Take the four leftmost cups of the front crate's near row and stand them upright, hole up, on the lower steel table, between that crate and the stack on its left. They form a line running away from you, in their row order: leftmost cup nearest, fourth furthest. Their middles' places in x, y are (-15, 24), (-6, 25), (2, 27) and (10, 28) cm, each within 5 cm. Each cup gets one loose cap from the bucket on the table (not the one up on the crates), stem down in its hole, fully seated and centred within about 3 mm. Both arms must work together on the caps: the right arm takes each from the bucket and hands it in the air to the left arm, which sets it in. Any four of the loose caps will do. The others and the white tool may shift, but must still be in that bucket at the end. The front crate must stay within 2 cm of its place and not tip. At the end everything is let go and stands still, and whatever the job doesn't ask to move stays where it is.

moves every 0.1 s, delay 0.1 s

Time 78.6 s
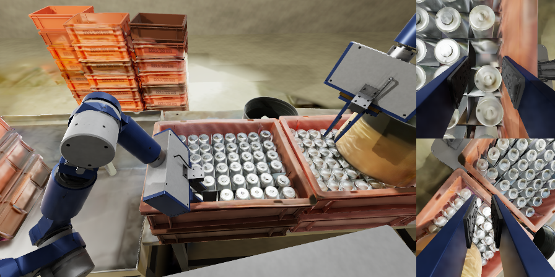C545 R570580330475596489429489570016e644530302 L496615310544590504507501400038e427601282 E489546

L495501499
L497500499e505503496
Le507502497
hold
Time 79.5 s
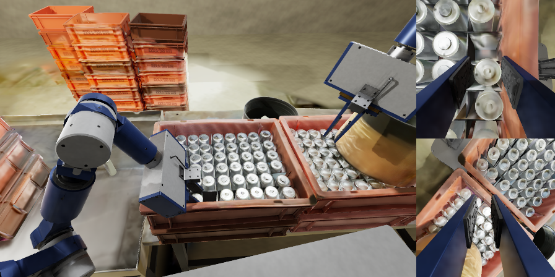C545 R570580330475596489429489570016e644530302 L494615309544590504507501400035e427602281 E489546

L500500500500500500489
L499500500500500500489
L500500500500500500495
L500500500500500500495
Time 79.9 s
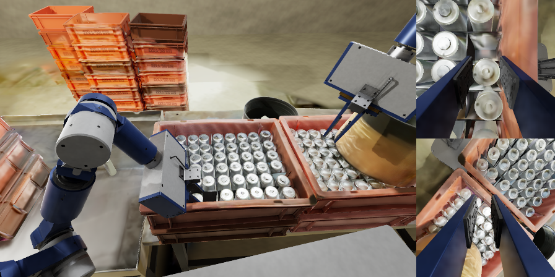C545 R570580330475596489429489570016e644530302 L494615309544590504507501400031e427603281 E489546

L500500500500500500495
L500500500500500500505
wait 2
L500494500
L500488500
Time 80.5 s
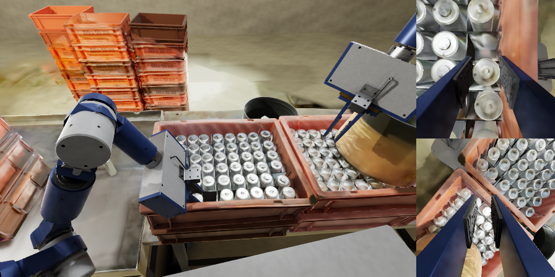C545 R570580330475596489429489570016e644530302 L494615309544590504507501400031e428602281 E489546

L500485500
L500485500
L500486500
L500485501
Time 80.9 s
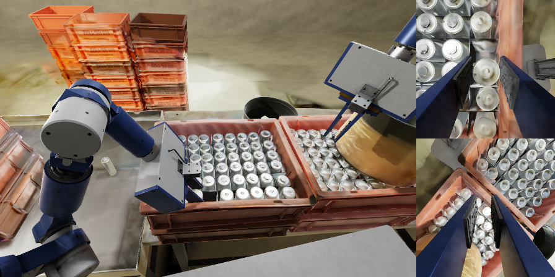C545 R570580330475596489429489570016e644530302 L494609309544590504507501400031e430599283 E489546

L500485501
L500486500
L501491500
L501491500
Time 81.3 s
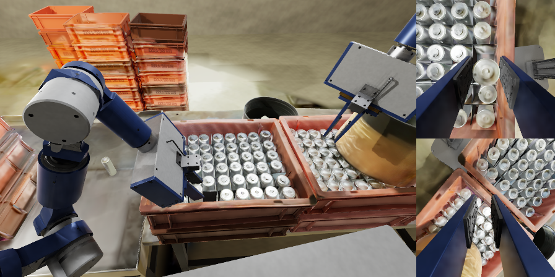C545 R570580330475596489429489570016e644530302 L494603309544590504506501400031e432594285 E489546

L500487500
L500485500
L500485500
L500485500
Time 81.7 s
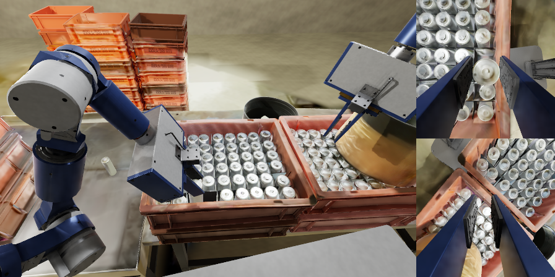C545 R570580330475596489429489570016e644530302 L494598309544590504507501400031e434591286 E489546

L500485500
L500485500
L500485500
L500490501
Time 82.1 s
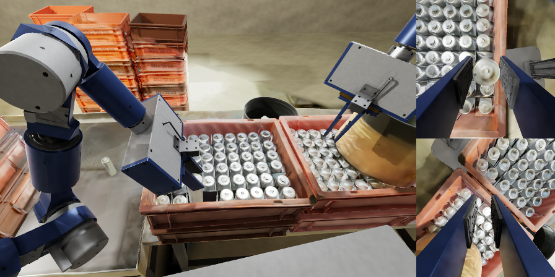C545 R570580330475596489429489570016e644530302 L494592309544590504507501400031e436586287 E489546

L501490500
L500487500
L500486500
L500486500
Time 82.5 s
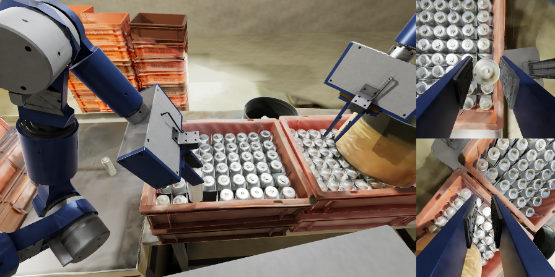C545 R570580330475596489429489570016e644530302 L494587309544590504507501400031e437582288 E489546

L500485500
L500485500e498485505
L501485500e497485505
L500486501
